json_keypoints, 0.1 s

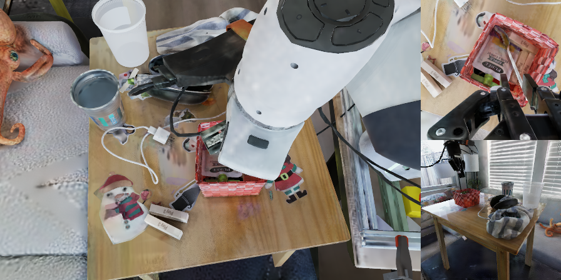R 426 171 178, 13 -20 -97, -85 -52 0, 24. Camera 452 415 660, 3 -45 -89, -100 -5 -1
{"arm": {"points": [410.7, 195.0, 294.7, 444.7, 181.9, 178.3, 407.2, 159.1, 178.2]}}

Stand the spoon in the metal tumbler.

{"arm": {"points": [346.9, 209.8, 288.1, 388.2, 203.1, 173.6, 360.5, 170.2, 173.6]}}
